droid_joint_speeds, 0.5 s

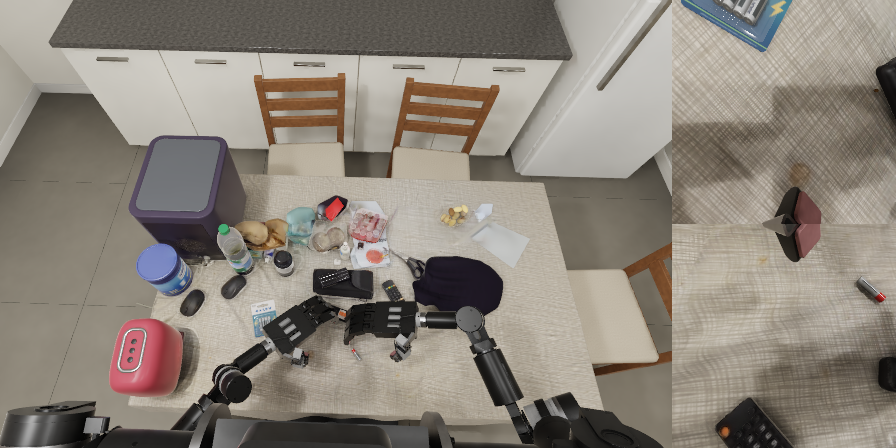R joints 121 -75 -118 -71 -89 -68 114, 318 -175 67, -77 50 -39, 62 42 -67, 113, tips -36 85 166, 54 205 223, 49 232 198, 58 250 164. L joints 80 84 127 81 119 16 53, 324 84 43, -32 -82 -48, -87 5 48, 115, tips -32 -93 163, 49 -213 208, 50 -237 181, 44 -258 151. Camera 79 -17 1371, 47 1 -88, 3 -100 0

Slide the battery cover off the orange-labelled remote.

[-0.01, 0.11, -0.02, -0.05, 0.11, -0.02, -0.03, 0.04, 0.000, 0.000, 0.000, 0.000, 0.000, 0.000, 0.000, 0.000, 0.000, 0.000, 0.000, 0.000, 0.04, 0.15, -0.07, -0.04, 0.17, 0.09, -0.01, 0.06, 0.000, 0.000, 0.000, 0.000, 0.000, 0.000, 0.000, 0.000, 0.000, 0.000, 0.000, 0.000]
